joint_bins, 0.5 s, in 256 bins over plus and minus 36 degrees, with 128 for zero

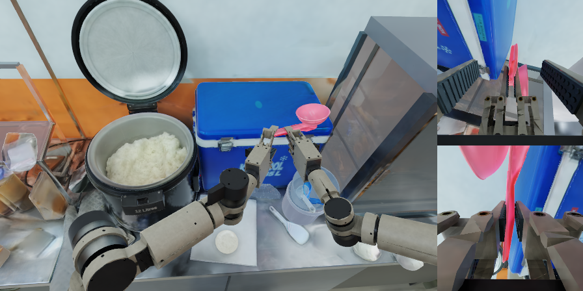R joints 43 105 132 76 58 -49 19, 579 -104 446, 97 2 -22, -22 -15 -96, 10. L joints -59 103 34 -68 101 -24 -8, 556 -53 444, 83 -54 -14, 23 9 97, 73. Camera 52 180 988, 66 -8 -75, -8 -100 4

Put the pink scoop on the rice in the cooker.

128 128 128 128 128 128 128 0 138 133 131 147 109 132 153 241
